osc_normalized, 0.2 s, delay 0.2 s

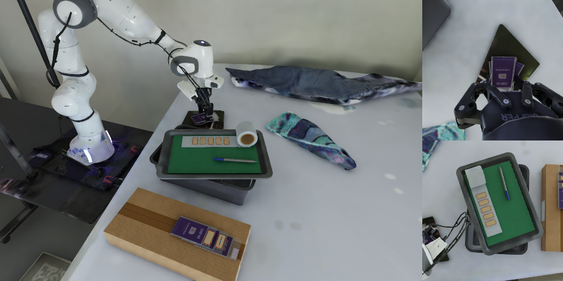R 455 256 52, 0 0 -100, -72 69 0, 70. Camera 805 -671 714, -25 73 -64, 95 32 0

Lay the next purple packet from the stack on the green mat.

[0.002, 0.000, -0.004, 0.000, 0.000, 0.000, -0.57]
